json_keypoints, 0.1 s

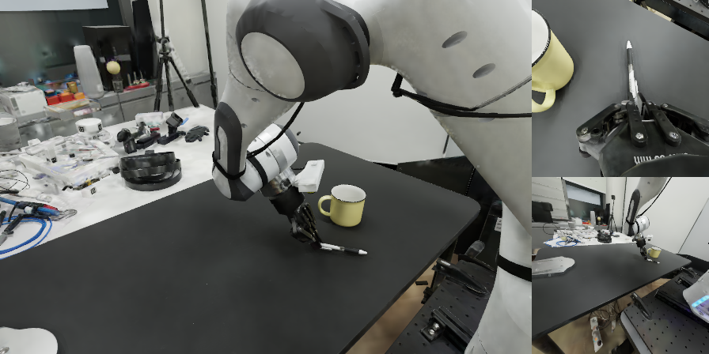R 424 -141 22, -50 -27 -82, -51 86 3, 12. Camera 27 419 559, 63 -62 -47, -70 -72 0
{"arm": {"points": [484.1, -108.1, 120.6, 432.7, -154.5, 21.2, 416.1, -126.6, 22.1]}}

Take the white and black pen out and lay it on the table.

{"arm": {"points": [488.6, -109.0, 117.0, 434.1, -151.9, 18.5, 423.9, -134.3, 18.6]}}
